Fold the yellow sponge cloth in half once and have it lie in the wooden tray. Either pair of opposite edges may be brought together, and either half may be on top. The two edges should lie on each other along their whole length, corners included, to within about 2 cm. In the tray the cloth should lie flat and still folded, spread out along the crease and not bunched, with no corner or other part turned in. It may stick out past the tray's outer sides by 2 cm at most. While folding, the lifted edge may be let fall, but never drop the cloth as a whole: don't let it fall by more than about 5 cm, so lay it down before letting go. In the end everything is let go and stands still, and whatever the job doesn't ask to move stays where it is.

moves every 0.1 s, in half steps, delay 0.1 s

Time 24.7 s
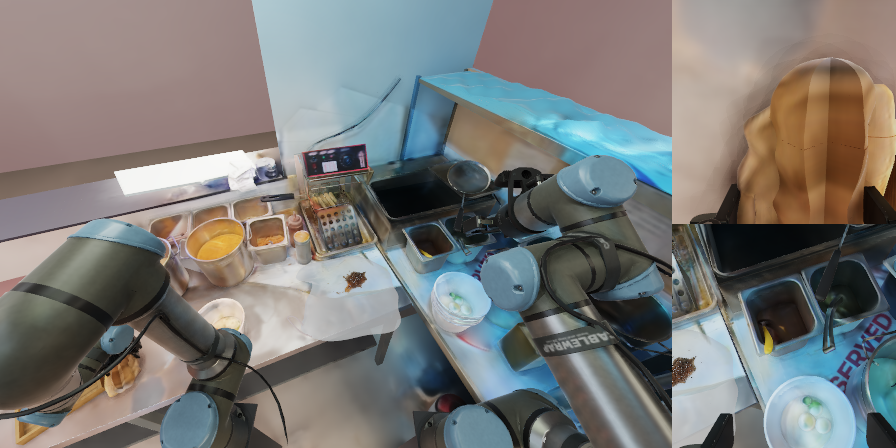C545 R592625364503587550600500494087 L327731322497600497425496434076

L490474494
L488496491500500500490
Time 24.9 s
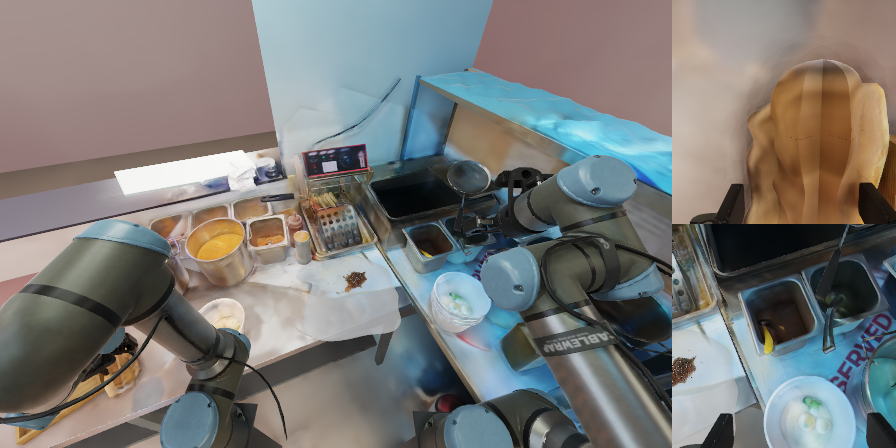C545 R592625364503587550600500494087 L327728321500600500425500434076

L488508491500500500490
L492524496500500500490
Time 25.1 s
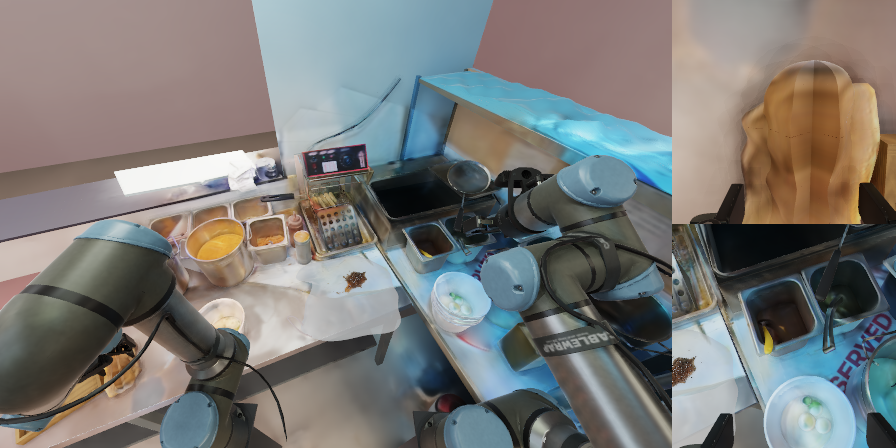C545 R592625364503587550600500494087 L326727321500600500425500434072

L496528496
L500522500
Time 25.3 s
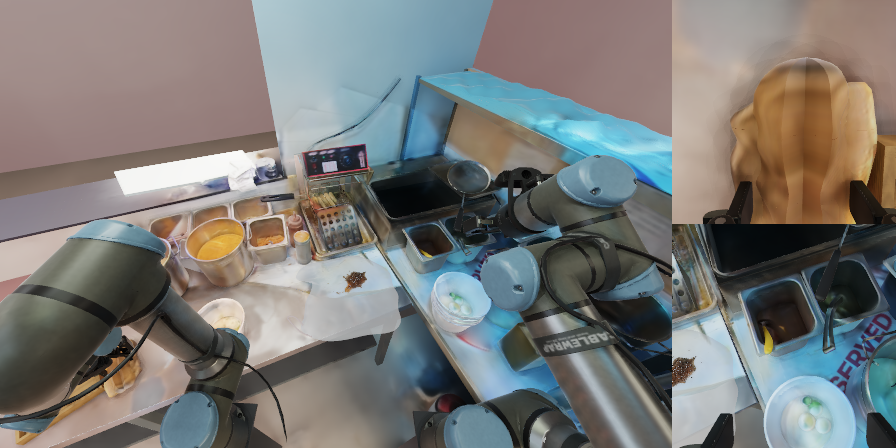C545 R592625364503587550600500494087 L325729320500600500425500434066

L502510500
hold
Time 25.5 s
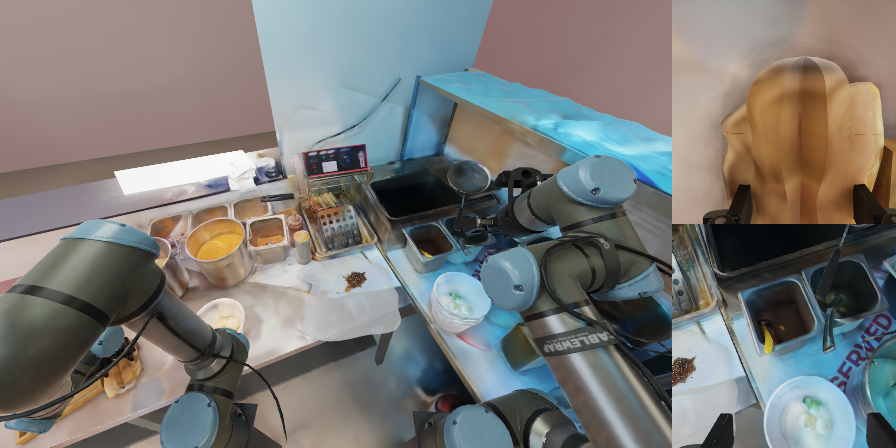C545 R592625364503587550600500494087 L325731320500600500425500434066

hold
hold
